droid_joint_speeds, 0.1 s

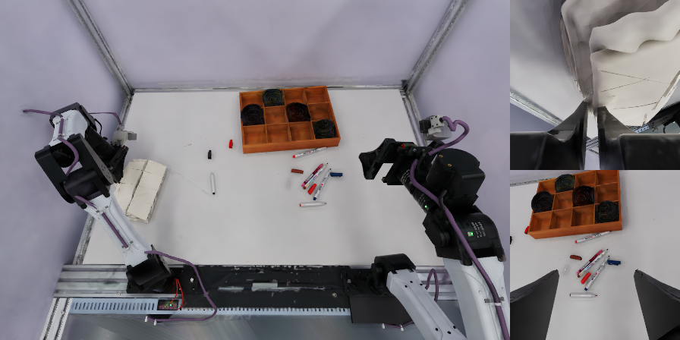R joints 7 36 54 -36 -4 13, 238 -257 300, 93 18 -32, 10 -97 -23, 83. L joints 31 129 108 -82 9 51, 306 492 56, -13 -26 -96, -29 -91 29, 8. Camera -112 15 858, 49 3 -87, 1 -100 -3

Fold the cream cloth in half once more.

[0.00, 0.00, 0.00, 0.00, 0.00, 0.00, 0.00, -0.01, -0.03, -0.06, 0.04, -0.03, -0.04, 1.00]
